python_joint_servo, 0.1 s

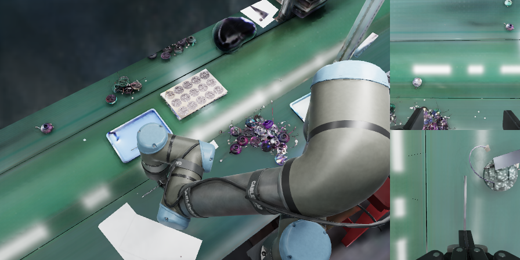R joints -49 -97 -131 -41 91 129, 403 -143 48, 0 0 -100, -100 -3 0, 2. L joints -46 -54 -109 -85 71 41, 380 376 443, 50 0 -87, -2 -100 -1, 88. Camera 35 -21 1023, 41 -29 -86, -57 -82 0
right.servo_j([-0.850, -1.696, -2.281, -0.712, 1.582, 2.256])
right.gripper.move(0.002)
left.servo_j([-0.808, -0.946, -1.901, -1.483, 1.240, 0.711])
left.gripper.move(0.088)

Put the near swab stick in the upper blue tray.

right.servo_j([-0.861, -1.710, -2.259, -0.719, 1.583, 2.245])
right.gripper.move(0.000)
